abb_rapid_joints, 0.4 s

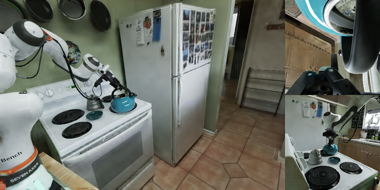R joints 53 39 -42 -97 -23 136 94, 714 109 195, 34 -57 -75, 85 53 -1, 54. Camera -77 -600 545, 78 51 -37, 52 -85 -8
MoveAbsJ [53.4,38.9,-41.7,-97.1,-22.5,135.6,94.0], vmax, fine, tool0;
g_MoveTo 54.1;

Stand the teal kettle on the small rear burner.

MoveAbsJ [52.6,38.5,-40.7,-97.2,-21.3,136.7,92.8], vmax, fine, tool0;
g_MoveTo 9.9;
